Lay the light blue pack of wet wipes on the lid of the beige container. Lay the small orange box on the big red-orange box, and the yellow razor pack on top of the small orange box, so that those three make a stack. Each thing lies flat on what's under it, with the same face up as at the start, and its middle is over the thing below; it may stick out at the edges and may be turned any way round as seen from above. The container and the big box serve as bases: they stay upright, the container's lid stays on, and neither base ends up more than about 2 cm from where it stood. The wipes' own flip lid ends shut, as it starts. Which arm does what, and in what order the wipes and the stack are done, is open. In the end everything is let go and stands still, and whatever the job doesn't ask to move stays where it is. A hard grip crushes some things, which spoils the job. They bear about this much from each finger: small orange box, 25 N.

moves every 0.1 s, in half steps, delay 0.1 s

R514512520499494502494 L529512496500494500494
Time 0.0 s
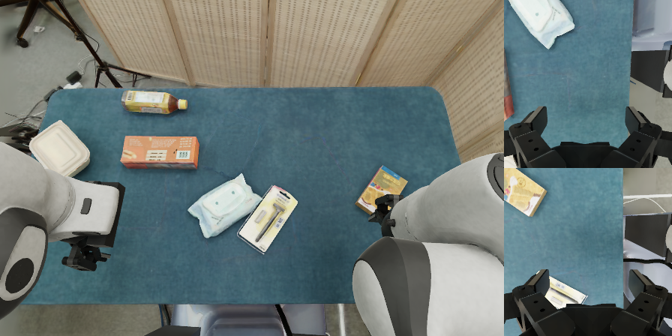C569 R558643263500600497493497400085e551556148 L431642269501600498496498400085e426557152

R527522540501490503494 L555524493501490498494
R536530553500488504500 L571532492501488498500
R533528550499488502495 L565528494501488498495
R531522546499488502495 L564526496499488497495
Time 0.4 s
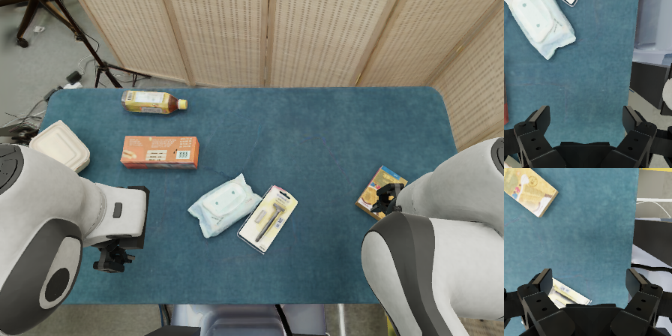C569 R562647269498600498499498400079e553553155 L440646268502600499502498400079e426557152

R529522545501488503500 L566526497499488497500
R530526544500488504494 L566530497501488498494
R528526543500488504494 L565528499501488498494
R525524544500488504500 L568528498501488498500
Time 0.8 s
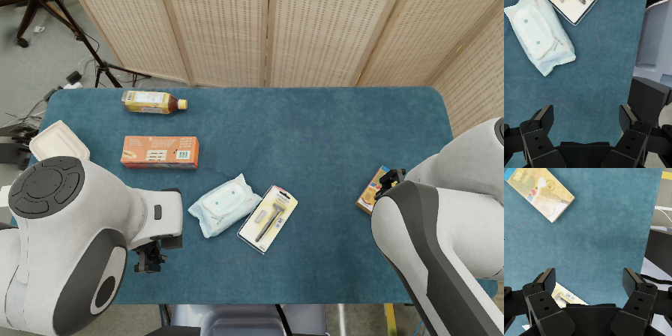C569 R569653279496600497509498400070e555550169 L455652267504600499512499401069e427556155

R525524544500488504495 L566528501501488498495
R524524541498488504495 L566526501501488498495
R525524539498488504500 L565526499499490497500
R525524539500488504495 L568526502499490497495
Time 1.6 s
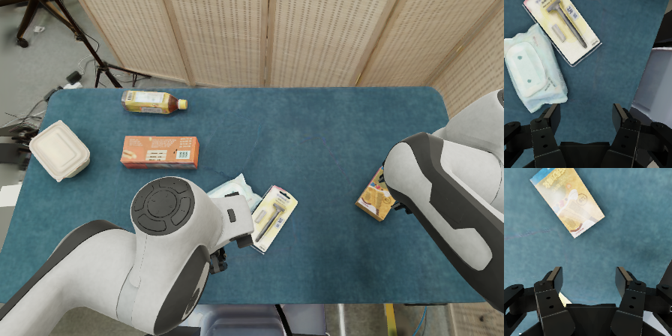C569 R580664295492600496527498404057e558550193 L482663267507600501529499404056e432552167

R523524536498490504500 L568526507501490498500
R523522534500488504495 L567526504499490497495
R524522532501488503495 L567524509501488498495
R524524532499490502500 L567526509501488498500
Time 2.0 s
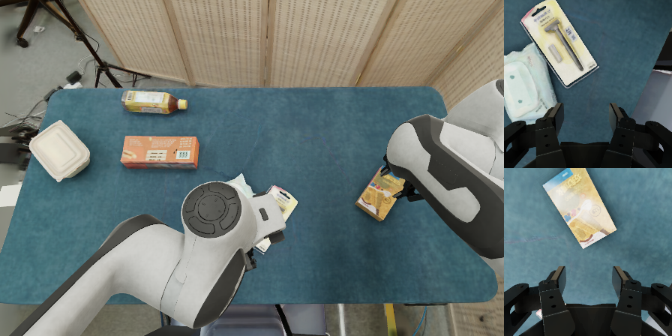C569 R584668301490599494534498406051e559552202 L494667268508600502535499406050e435550176

R523526531498490504500 L566526510501488498500
R523524531498488504500 L565526512501488498500
R524522528498488504500 L563524513501490498500
R523522527498488504500 L566526510500490500500
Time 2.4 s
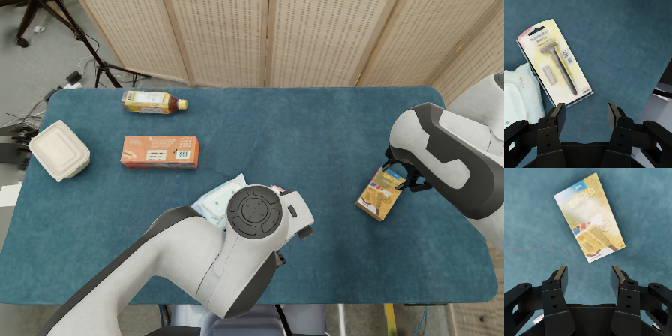C569 R589674308489599493543499410047e560556213 L510673270510599504544499410047e440550189

R522524528497488505500 L564526514500488500500
R523524527498490504500 L564526514503488499500
R523522527498490504500 L564526516501490498500
R521522526498488504500 L564526514501490498500
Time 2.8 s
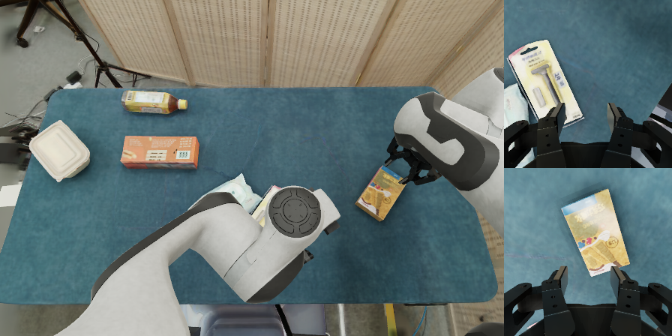C569 R594679314487599491550499414047e562560221 L523678272510599505551499414047e444552203

R521524526498488504500 L568524516501488498500
R523524525498490504500 L565526517503488499500
R521522521498490504500 L563526518502490501500
R521520521498490504500 L565524518502490501500
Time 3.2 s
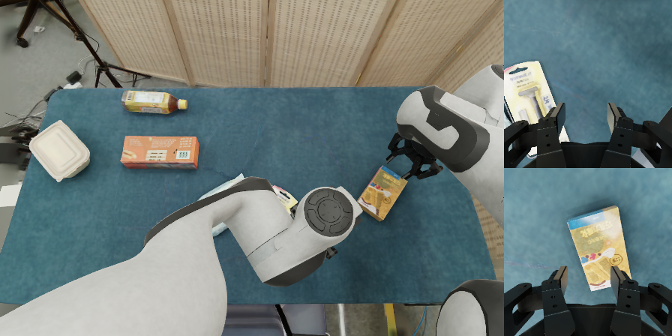C569 R598683318486598489557499418047e564564228 L535683274511599506557499418047e447556216

R522524522498488504500 L566526519500488500500
R522526522497488505500 L564526520503488499500
R523524520496490504500 L562526519503490499500
R523522520496490503500 L562526519502490501500
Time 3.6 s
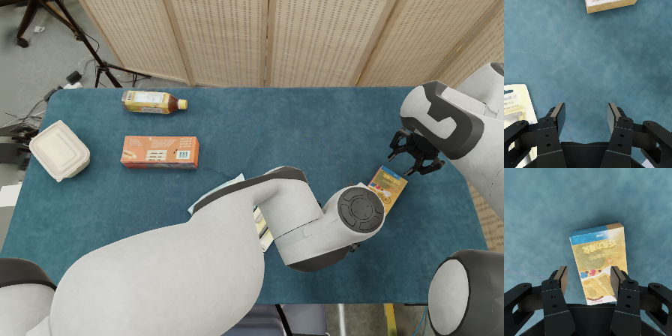C569 R603689322485598486564499423047e567571235 L550688278511599509564499423047e456564227

R522520520499488502500 L563526522500488500500
R522522518498488504500 L564526525502488501500
R526524515496488503500 L564526525503490499500
R527524518496488503500 L563526522502490501500
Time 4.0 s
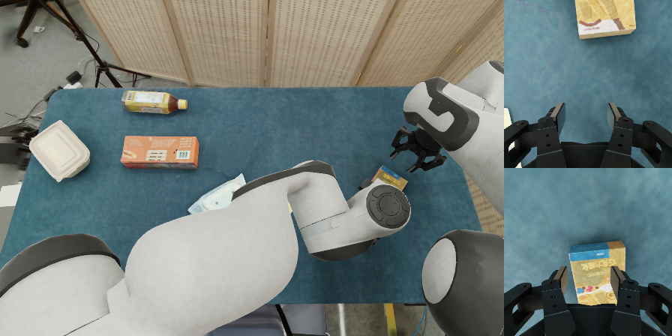C569 R607693326484598485570500428047e570576239 L562693281512599510570499428047e463571232

R522522518497490501500 L558524522502490501500
R513514511499494502500 L534516517502492501500
R513510506499496502500 L527512513
R511508505499494502500 L523510511502494501500
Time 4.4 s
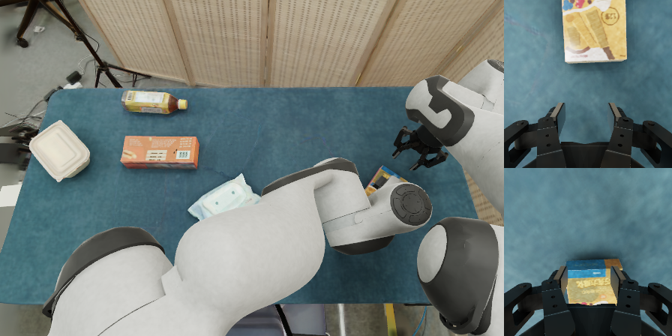C569 R611697329484597482575500434047e573583244 L573698285511599512574499433047e472580235

R513510506497494501500 L531514515502494501500
R511510505 L527514509
R507508504499496502500 L518508509500496500500
R507506504 L511506510
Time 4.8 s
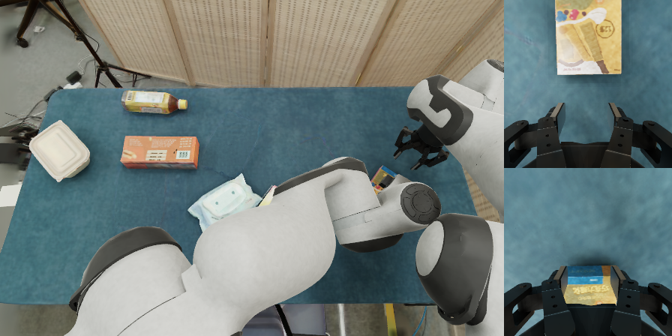C569 R613699330485597481577499436047e574585245 L578700287511599513576500435047e476584236

R507506504 L513508506
R506506505497498501500 L513508504499498502500
R504504504 L515506505500496500500
R505504503497496501500 L513506506
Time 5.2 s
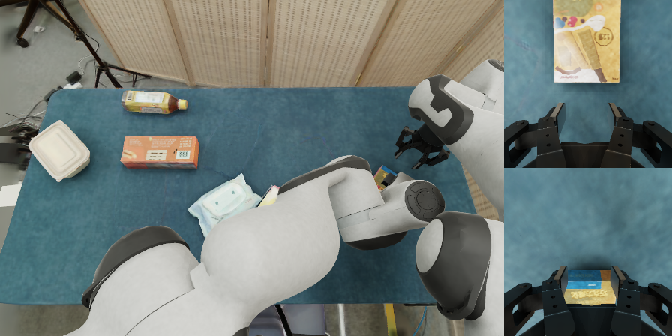C569 R615700331484597480578500437047e575587246 L581701288511599513578500437047e478586236

R504502500 L505506503
L502504501
hold
hold
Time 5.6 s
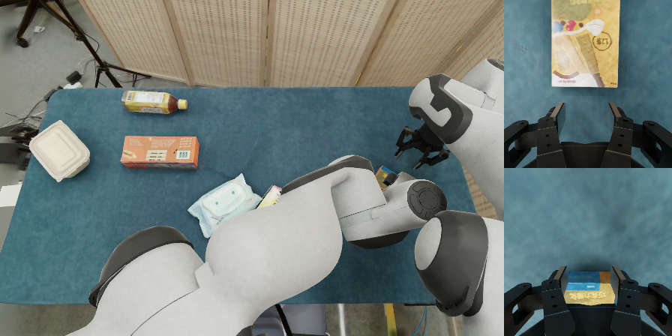C569 R615701331484597479579500438047e576588247 L582701289511598513578499438047e479588237

hold
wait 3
R499506497500502500500 L496506500
R498510495500504500500 L492510498502502501500
R497514492 L490514497500504500500
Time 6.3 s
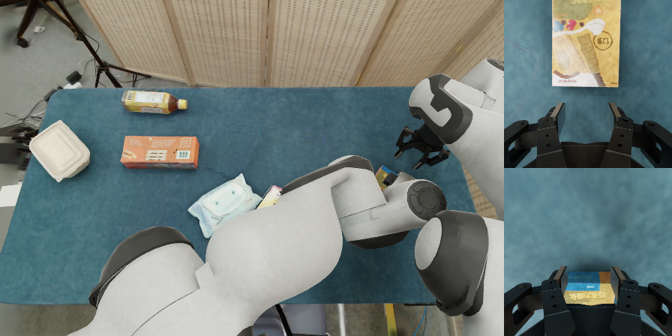C569 R615701330484596479578499438047e576588247 L582702289511599513578500438047e479588237

R495512493503504499500 L492512498500506500500
R495512493502506501500 L491510500
R495510493 L492510498500504500500
R497512496 L497514496
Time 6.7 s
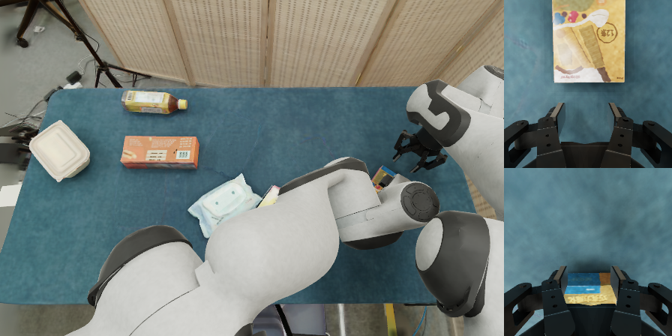C569 R614704329483596480576500435047e576588247 L580704288510599513576500435047e478588237

R498514499 L500514500
R498516499 L501516503
R500516500 L501516503
R499514502 L502514501
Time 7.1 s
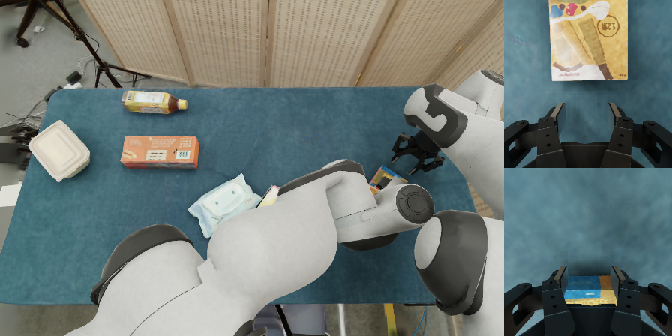C569 R614707328483596479576499435047e576589247 L579707288510599512576500435047e479589237

R499508502 L504508502
R499510502 L502508501
R501512503 L502512501
R500516500 L502518501
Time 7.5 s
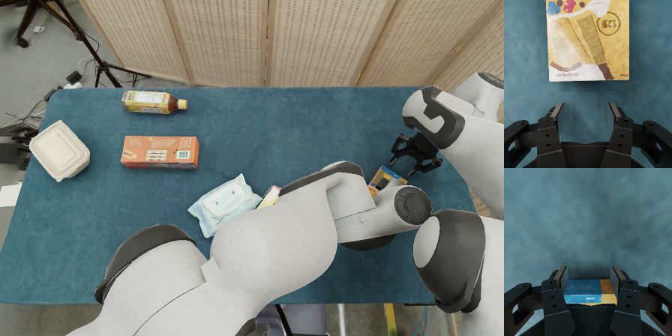C569 R614709328483596480576499435047e576590248 L579709288510599512576500435047e479590238

R499516502 L502518501
R499514502 L503514504
R499508502 L501508503
R502510501 L502508501
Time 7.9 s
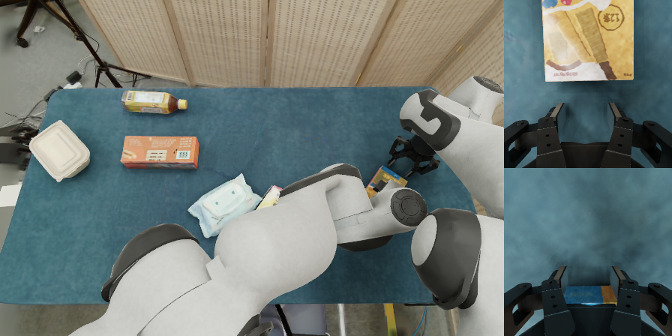C569 R614712328483596479576499435047e577591248 L579712288510599512576500435047e480592238

R502510501 L502510501
R499512502 L502514501
R500500500 L500500500
hold
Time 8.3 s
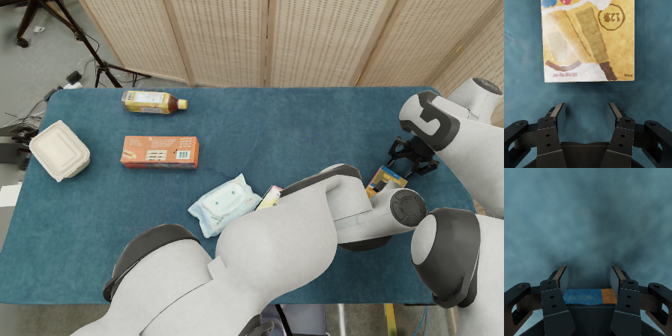C569 R614712328483596480576500435047e577592249 L579713288510599513576500435047e480592238

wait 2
R496494498 L502496501
R496488496 L504488504
R490490488 L508490511
R486496484 L513494515
R485502481 L515502514
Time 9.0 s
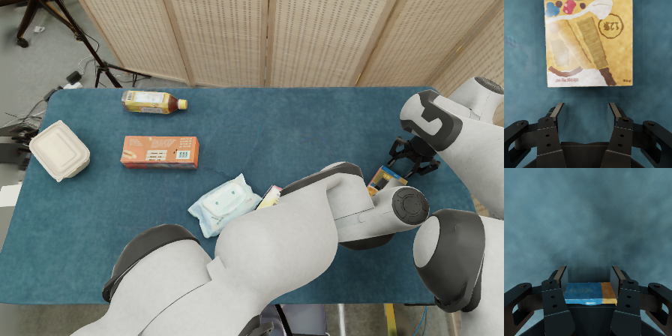C569 R613711327483596480576500435047e576590248 L580711289511599513576500435047e480592238

R486502484 L515504514
R489498486 L513500513
R489498486 L513498513
R490496488 L511494510
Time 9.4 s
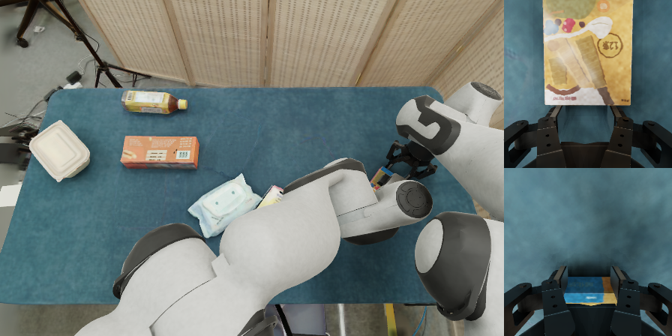C569 R611711325483597481576500435047e575587246 L583712292510599513576501435047e482595239

R490494488 L509492509
R490474488 L509470509
R489454490 L509446509
R488462488 L507452508
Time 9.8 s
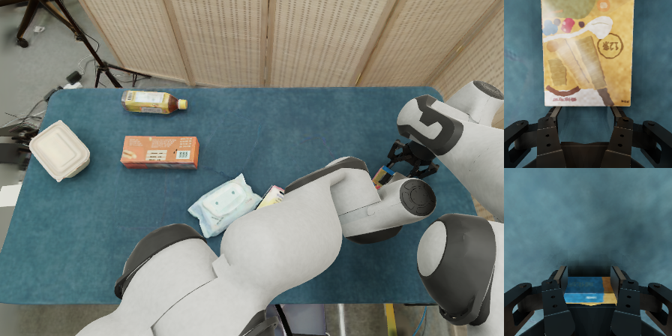C569 R611709325484597482576500435047e575585245 L583711292510599512576501435047e482595239

R487488487 L505480507
R489514486 L506506505
R489510490 L509502509
R490498493 L510490512
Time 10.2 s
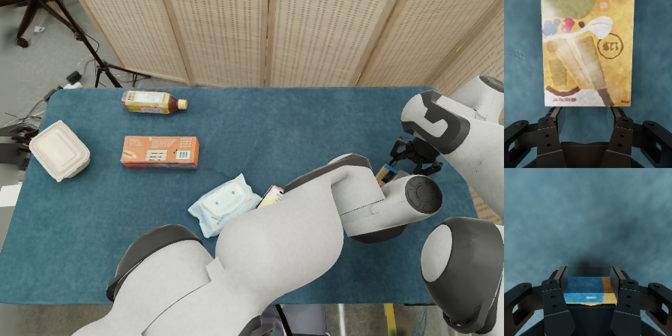C569 R611705324484597481576500435047e574583244 L583706292509599512576501435047e481593238

R491496491 L508490511
R490500488 L507492508
R489502490 L507492508
R489502490 L507492508
R466474492496504503500 L479466516501506498500
R442448496496510503500 L451438523501510498500
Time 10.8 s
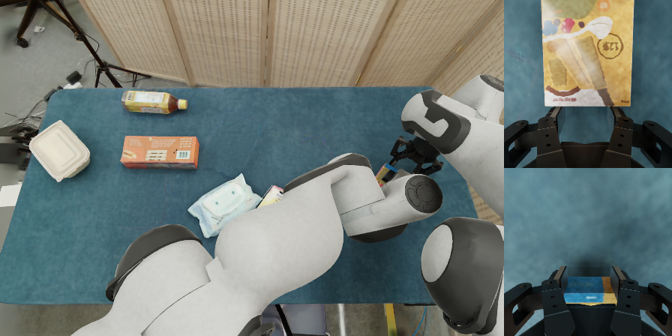C569 R611704325484597481576500435047e574582243 L582705292509599512575501434047e480591238

R425450499496512503500 L430442528501510498500
R427476495496510503500 L434468525502512496500
R438506490495510502500 L448496519500512496500
R438504494496510503500 L449494522500510496500
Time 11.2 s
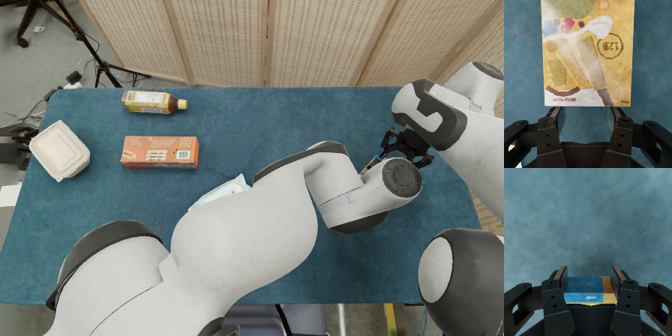C569 R599696326482597482571500429047e569577240 L568698296509599511570501429047e470581238

R431494500498510504500 L443484525502510496500
R433494496498510504500 L446486524502512496500
R434500494497512501500 L445492522501512494500
R433500496497512501500 L446490524500512496500
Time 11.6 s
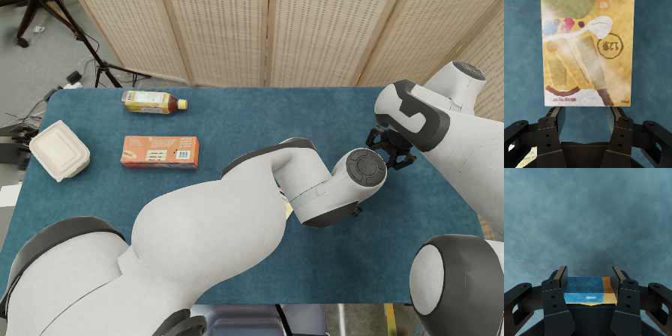C569 R588696328481597483565500424047e566575239 L554697300510599510564501424047e463576238

R432496498498510504500 L446488523502510496500
R433498496498510504500 L447488521502510496500
R434498494498510504500 L449490522503512495500
R432498498497510501500 L446490523502512496500
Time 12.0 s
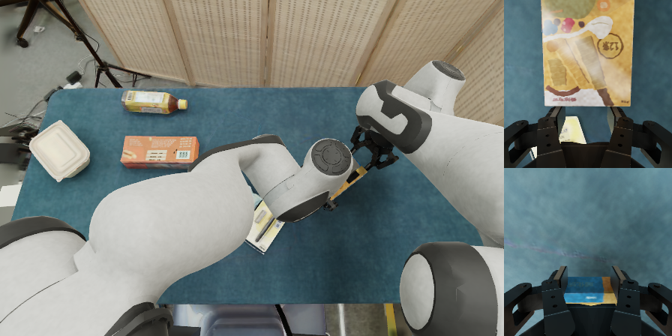C569 R576695329479597485559500419047e562573238 L541696304511599509558501419047e455572238

R429498499497510501500 L446488523502510496500
R432498498497512501500 L449488522500510496500
R433498496498512504500 L449488522500512496500
R430496497499510502500 L449490522502512496500
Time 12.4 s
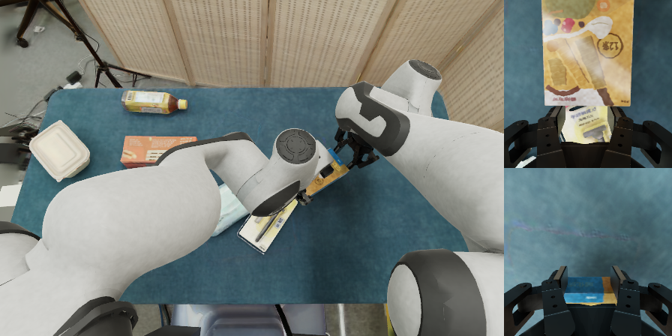C569 R564695330479597486552499415047e558572238 L527696308512599508552501415047e448568238

R430496497499510502500 L449490522502512496500
R432498498499510502500 L450490520502510496500
R429498499498512504500 L449488522500510496500
R429498499498512504500 L449488522502512496500
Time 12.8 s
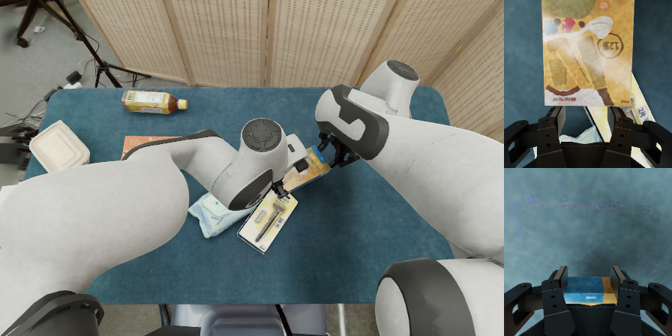C569 R553694331478597488546500411047e555571237 L515695312513599507546500411047e442566237

R431496500499510502500 L450490520502512496500
R428496500499510502500 L450490520502512496500
R429496499499512502500 L450492520500512496500
R431496500499512502500 L452490521502512496500
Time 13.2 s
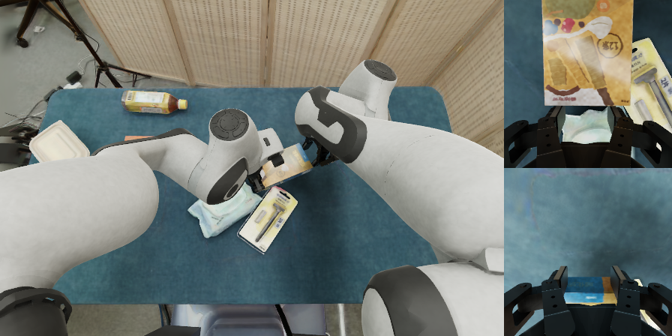C569 R540693332476597490538500407047e551571236 L499694316514599506538500407047e436564236

R428496500499510502500 L450490520501512498500
R428496500499510502500 L450490520501512498500
R428496500499510502500 L452490521499510497500
R428498502499510502500 L452492521499510497500
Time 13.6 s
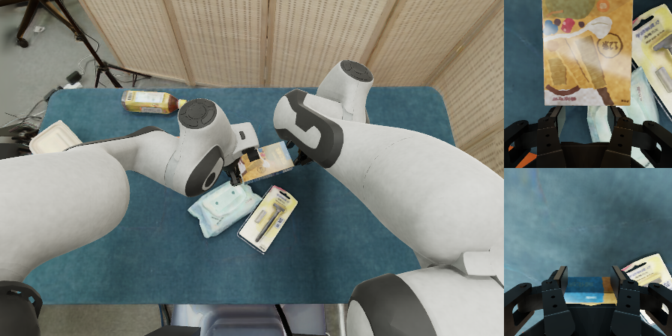C569 R527692333476597492531500405047e547570236 L486693321514599505530501405047e430563235

R428498502499512502500 L450492520501512498500
R429498503499512502500 L454490522502512496500
R427496504499510502500 L452492521500512496500
R425496503499510502500 L450492520499512497500
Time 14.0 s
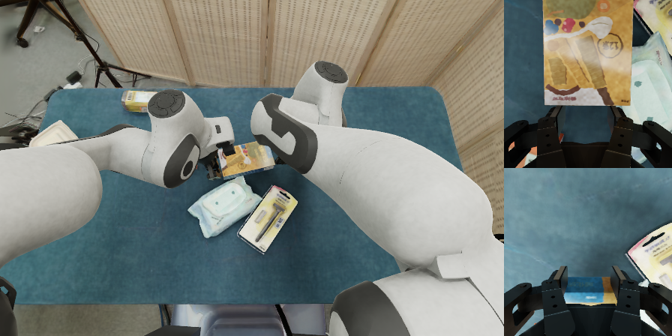C569 R515692334475597494523500403047e543571236 L472693325515599504523501403047e425563235

R428496505499512502500 L452492521499512497500
R428498505499512502500 L454494522499512497500
R428496507499512502500 L453494524499512497500
R426496506499510502500 L451494523501512498500
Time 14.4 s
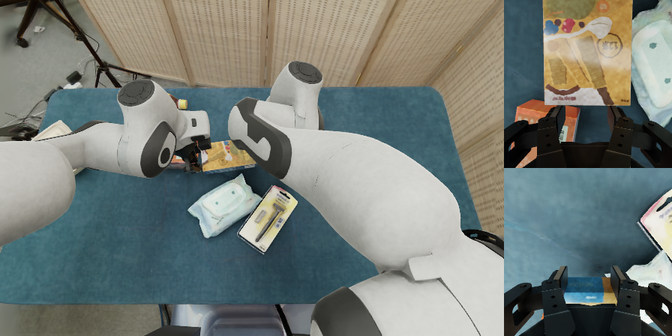C569 R502691335475597496515499401047e539572236 L459692329516599503515500401047e420564235

R426496506501510503500 L452494521501512498500
R426496506499512502500 L452496521499512497500
R428496507500512500500 L454496522499512497500
R424496509500512500500 L451496523499512497500
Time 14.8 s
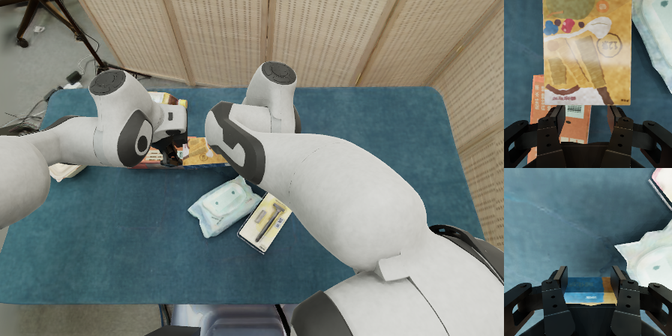C569 R488691336474597497507499400047e534574237 L445691334515599502507501400047e416565235

R425496508502512501500 L452496521499512497500
R428496507501512503500 L455496520499512497500
R425494508502512501500 L454496522498514499500
R422494509500512500500 L452498521498514499500
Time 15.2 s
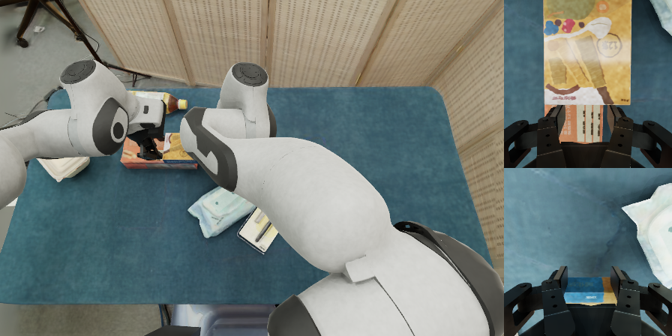C569 R475690337474597500498499400047e529577238 L432690338516599501498501400047e411567237

R424494509500512500500 L452496521496512498500
R424498509501512503500 L453500519497512496500
R426498510501512503500 L455502520499512497500
R428500511502510501500 L457504519499512497500
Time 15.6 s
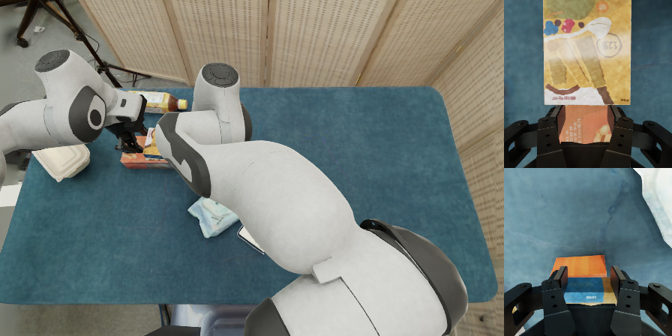C569 R461690338474597502490499400047e523581238 L418690343516599499490501401047e406570239

R451498509500506500500 L479502510497508496500
R465508507500506500500 L493512505496506498500
R471514506 L498518504498506499500
R463520506504506502500 L491524505498506499500
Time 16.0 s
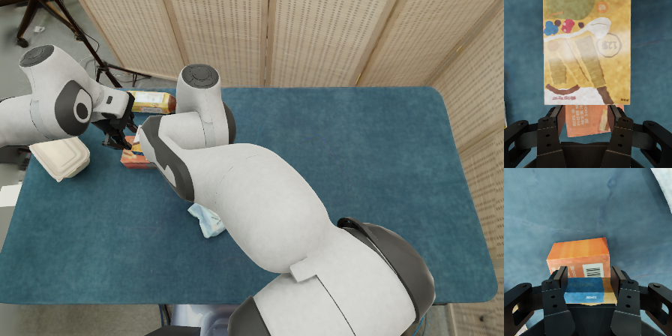C569 R453692339475597502486498401047e519585239 L411691346516599498485501401047e403573241

R465514507504504502500 L491520505
R474506507 L501512503
R479502507501504503500 L505508503499504497500
R478504505 L504510502
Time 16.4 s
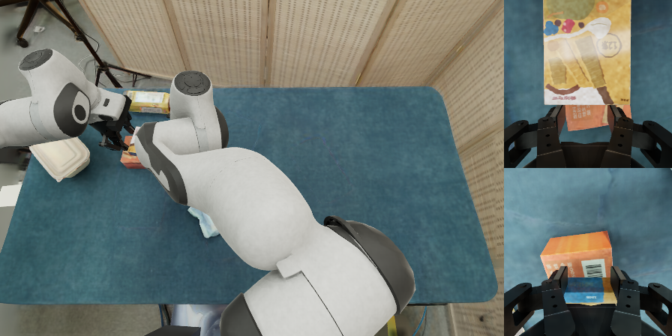C569 R449695339475597503484499401047e516588240 L407695347515599498483501401047e401576243

R475506506 L503512499
R479502505 L505508498
R484502505 L512506499
R489504504 L514510498
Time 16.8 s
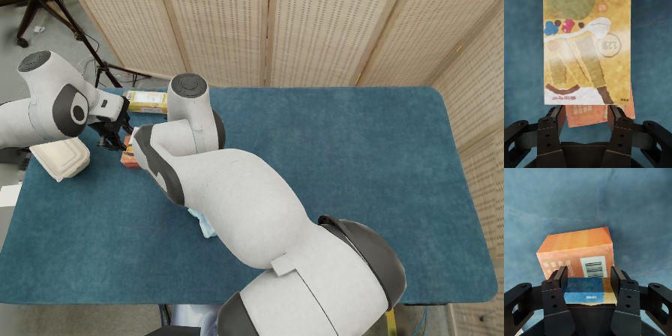C569 R448697339475597504483499401047e515590241 L405696347516599498483501402047e400577244

R489504504 L515510496
R487500505 L514506498
R487500503 L515500496
R487500503 L515500496
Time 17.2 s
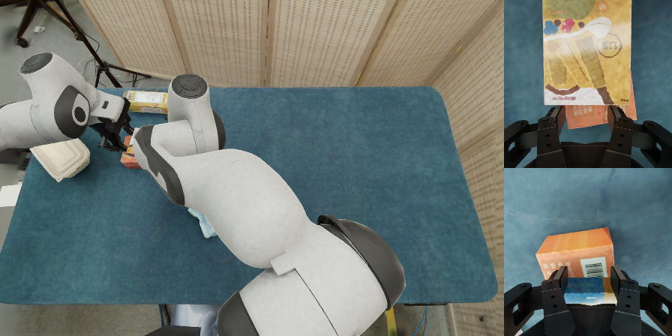C569 R448698339475597504483499402047e515590241 L405698347516599498482501402047e400578244

R487500503 L515500496
R487498503 L515500496
R487498503 L515500496
R487498503 L515500496
R494498504 L510500498
R499498502 L503500499
R504498500 L498498499
R510498498 L493498501
R515488496 L487488503
R515480496 L485480504
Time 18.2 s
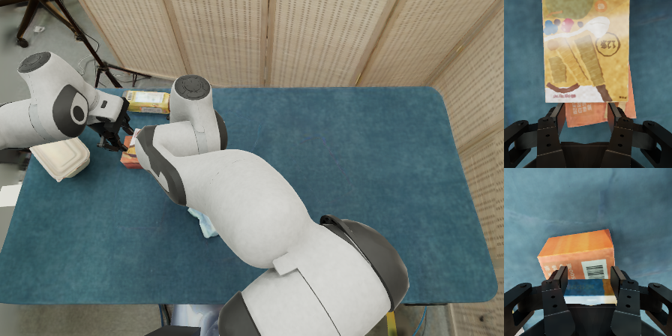C569 R449697339474597504482500402047e516589241 L404697347516599498482501402047e400578244

R513448495 L487448503
R510424494 L493420501
R507444495 L498440499
R506484496 L501482498
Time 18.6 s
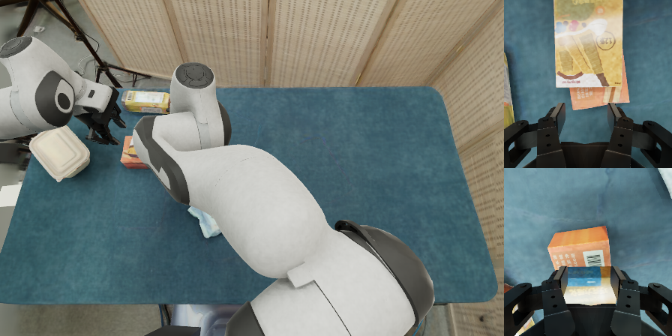C569 R451686339473596505482500402047e519584238 L401686348516599498482501402047e401575242

R503518499 L503516499
R499510502 L500508500
R497490501 L498492499
R501490498 L501494498
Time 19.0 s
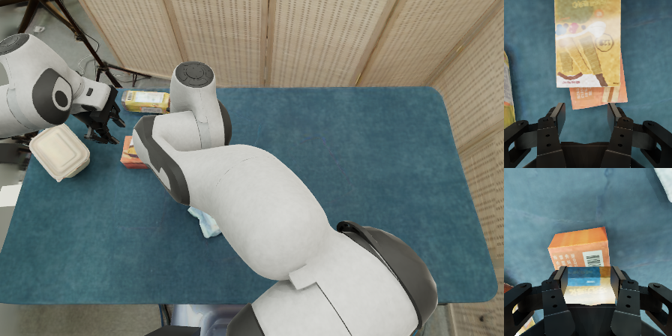C569 R451686339474596505482500402047e519583238 L401686348516599498482501402047e401575241

R504504500
R502506501
hold
hold
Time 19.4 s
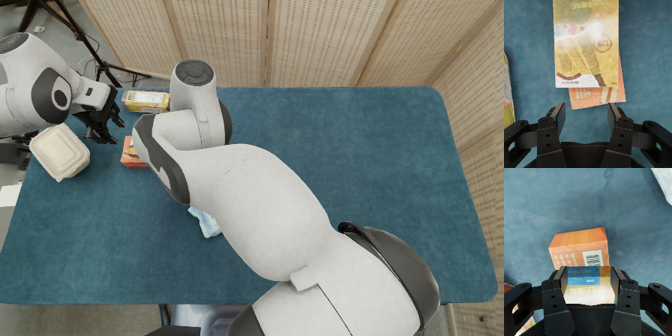C569 R451686339474596504482500402047e519583238 L402686348516599497482500402047e401574241

hold
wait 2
R509472500 L509500495
R518444500 L517498488499496502500
R525428499 L522496482499494502500
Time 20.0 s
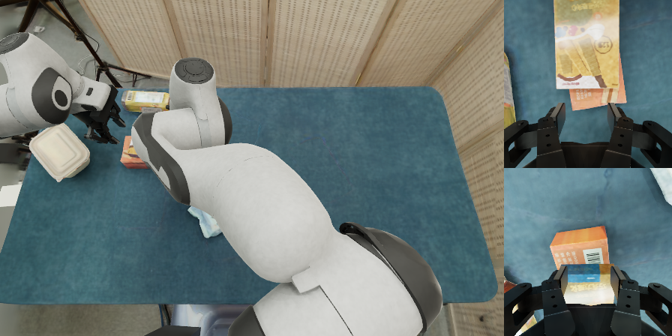C569 R452683339474596505482500402047e520581237 L403686348517599497482500402047e401574241

R539448497499502497500 L538494472501488503500
R551474501 L553496461501482503500
R555484501499500497500 L559500458500484504500
R555486501 L556500459500484504495
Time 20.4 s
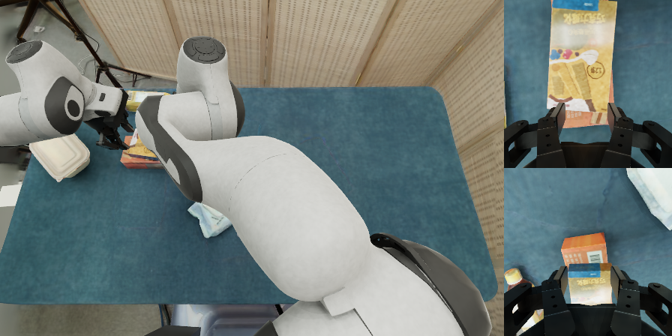C569 R461673339475597504482500402047e524575233 L411685342516599499492500400047e406569237

R554492500499500497500 L553498461501482503495
R552500499 L554500458501482503500
R554500500 L557500457500482504500
R555498501501500498500 L558498459500482504500
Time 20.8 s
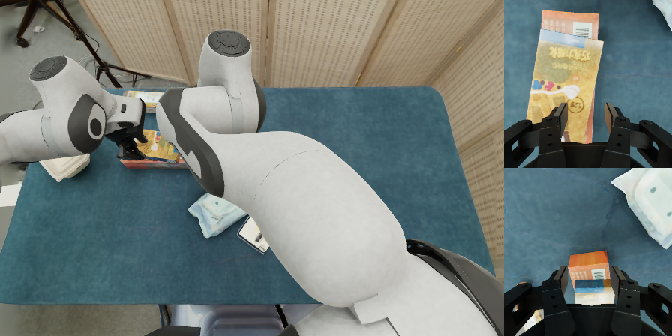C569 R472671340477597504482499402047e528572232 L423685334514599500504500400042e412563231

R555500501 L555500460500484504500
R553502501 L552500459500482504500
R553502501499500497500 L554500458500482504500
R554500500 L555498460501484503500
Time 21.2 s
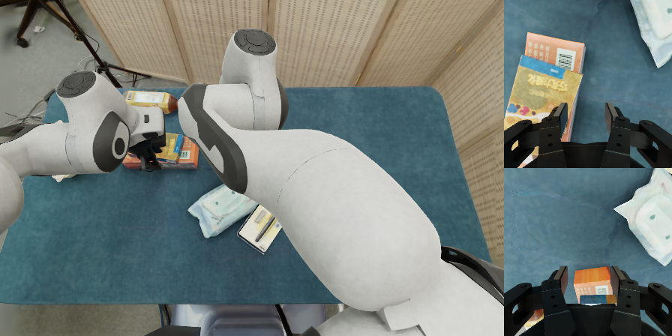C569 R484671340478598504482500402047e532569231 L435686326511599501517500401042e419559226

R554498500 L556498459501482503500
R554498500 L553498459501482503500
R554500500501500498500 L553500459500482504500
R554502500 L555498460498482504500
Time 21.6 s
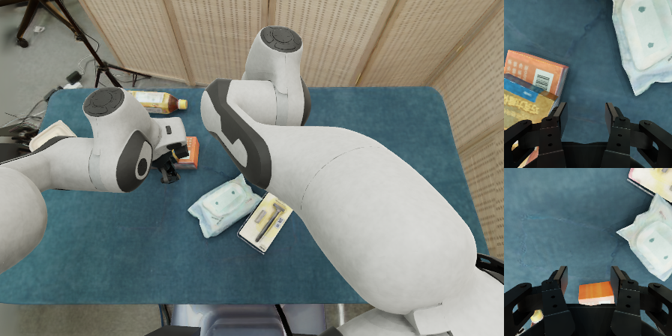C569 R495671340479598503482500402047e536567230 L447685318509600503529500404042e425556221

R554502500499500497500 L553498459498482504500
R555500502 L553498459500482504500
R555498502 L554500458501484503500
R554498500501500498500 L556500459501484503500
